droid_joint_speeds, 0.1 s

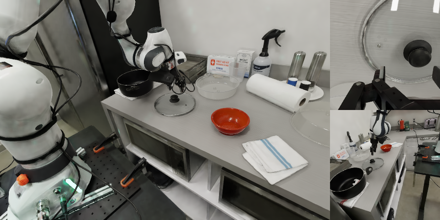R joints 18 34 -5 -124 13 175 -10, 618 123 114, 29 6 -95, -20 98 0, 67. Camera 36 -470 562, 52 64 -56, 71 -69 -12

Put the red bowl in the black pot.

[-0.43, -0.02, 0.18, 0.01, 0.12, -0.12, -0.22, 0.20]
